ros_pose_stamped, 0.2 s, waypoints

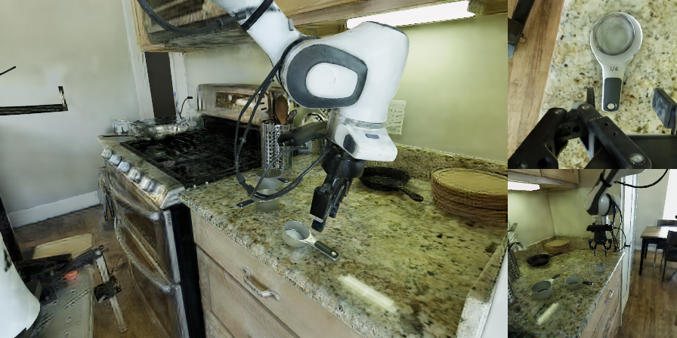R 570 -130 76, -9 20 -98, 91 41 0, 60. Camera 218 -497 365, 44 83 -34, 88 -48 -3
pose: {position: {x: 0.5697, y: -0.1303, z: 0.0762}, orientation: {x: -0.540, y: -0.834, z: -0.058, w: 0.092}}
gripper: {position: 0.0603}

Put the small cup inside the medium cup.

pose: {position: {x: 0.5663, y: -0.1298, z: 0.0780}, orientation: {x: -0.536, y: -0.838, z: -0.057, w: 0.089}}
